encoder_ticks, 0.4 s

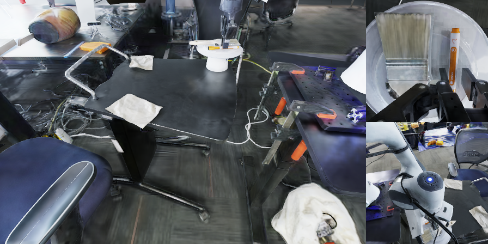R joints -50 19 12 -146 -12 164 -38, 367 -259 113, 0 0 -100, -18 98 0, 23. Camera 438 463 377, 10 -71 -70, -99 -13 -1
1478,2260,2189,389,1910,3913,1619,23

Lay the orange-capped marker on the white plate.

1453,2194,2225,379,1957,3858,1584,27
